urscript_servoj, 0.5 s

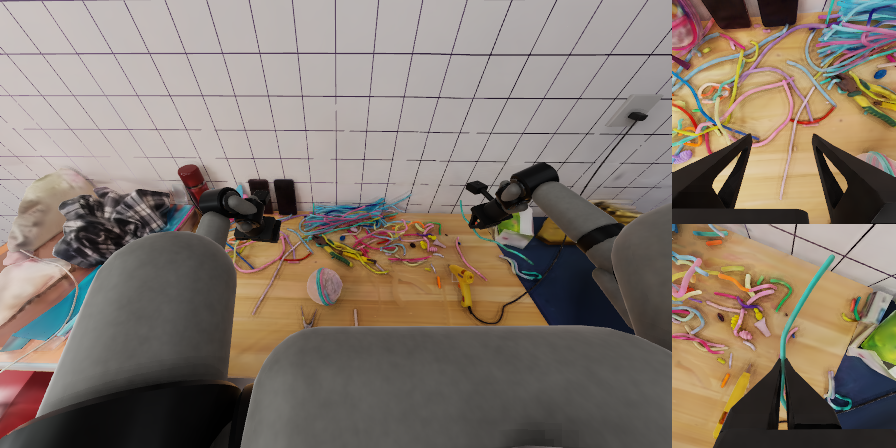R joints -19 51 -9 -98 23 70 -32, 547 -382 130, 33 9 -94, 31 -95 2, 3. L joints 0 29 10 -122 51 89 20, 501 281 133, 41 -3 -91, -9 -100 -1, 74. Torso joints 665. Base. Camera 63 60 631, 70 0 -71, 0 -100 -1
servoj([-0.3350, 0.8828, -0.1497, -1.7030, 0.3959, 1.2296, -0.5573]) # right
rq_move(245) # right
servoj([0.0047, 0.5149, 0.1676, -2.1300, 0.8904, 1.5596, 0.3408]) # left
rq_move(46) # left
set_torso([0.665])
set_base([0.000, 0.000, 0.0000])

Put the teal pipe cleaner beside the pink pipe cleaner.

servoj([-0.3434, 0.6719, -0.0539, -1.3952, 0.3305, 1.1922, -0.4431]) # right
rq_move(255) # right
rq_move(43) # left
set_base([0.000, 0.000, -0.0006])
